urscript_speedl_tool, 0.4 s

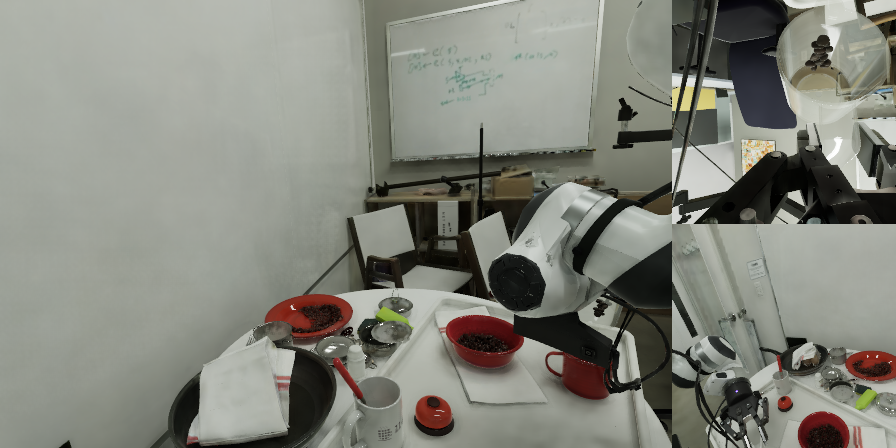R 446 301 609, 73 32 60, -63 -3 78, 27. Camera 527, -2 24 97, 100 8 0

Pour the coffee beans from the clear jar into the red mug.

speedl(in_tool([0.016, 0.000, -0.023, -0.01, -0.23, -0.01]), a=5)
rq_move(255)
